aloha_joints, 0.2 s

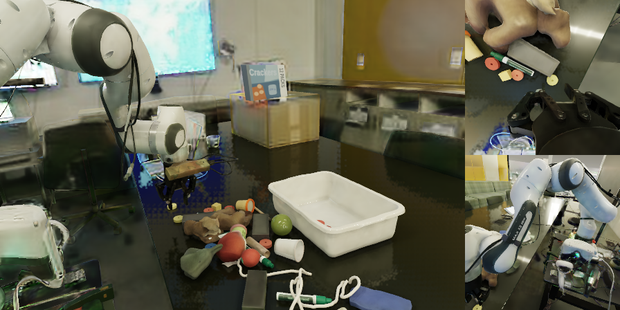R joints 34 53 17 -92 -15 146 -44, 446 534 67, -2 11 -99, -99 -17 0, 53. Camera 268 -431 528, 36 89 -30, 92 -39 -7
[0.587, 0.921, 0.296, -1.610, -0.266, 2.553, -0.762, 0.61]

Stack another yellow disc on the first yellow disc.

[0.621, 1.037, 0.275, -1.508, -0.280, 2.572, -0.755, 0.60]
